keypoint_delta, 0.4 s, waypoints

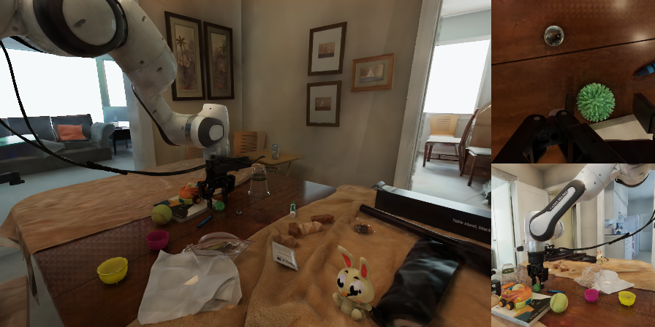R -101 356 798, -1 100 0, -78 0 -63, 62. Camera 385, 0 25 97, 100 0 0

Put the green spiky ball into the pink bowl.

R501504505502500501502501502
